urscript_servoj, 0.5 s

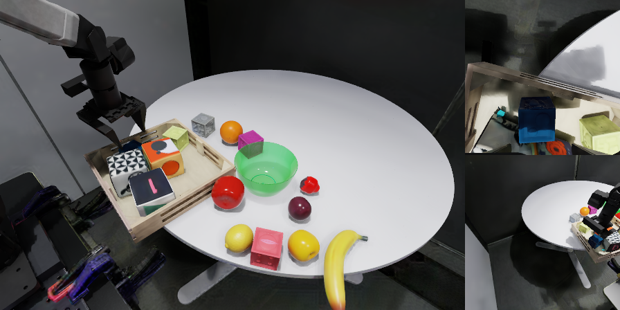R joints 23 105 70 -47 -8 -77, 326 119 99, 6 17 -98, 98 17 9, 74. Camera 126 -430 484, 55 52 -65, 68 -73 0
servoj([0.4051, 1.8376, 1.2171, -0.8202, -0.1366, -1.3375])
rq_move(0)

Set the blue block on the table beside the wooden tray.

servoj([0.4127, 1.8753, 1.2032, -0.7902, -0.1676, -1.3513])
